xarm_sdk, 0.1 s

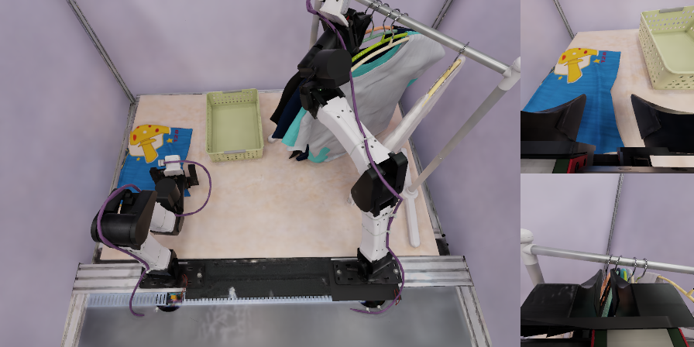R 489 -238 518, 67 -65 37, -73 -66 16, 18. L 355 314 60, 98 14 -16, 13 -99 -9, 91. Camera -145 0 937, 47 2 -88, -2 -100 -3
right.set_servo_cartesian([489.1, -238.4, 518.0, 22.7, -66.2, 111.3])
right.set_gripper_position(166)
left.set_servo_cartesian([354.8, 313.8, 60.3, -150.3, -79.5, -22.0])
left.set_gripper_position(846)

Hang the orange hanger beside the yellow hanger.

right.set_servo_cartesian([487.9, -236.1, 518.4, 21.3, -66.4, 112.6])
right.set_gripper_position(170)
left.set_servo_cartesian([354.9, 313.9, 60.6, -150.2, -79.5, -22.1])
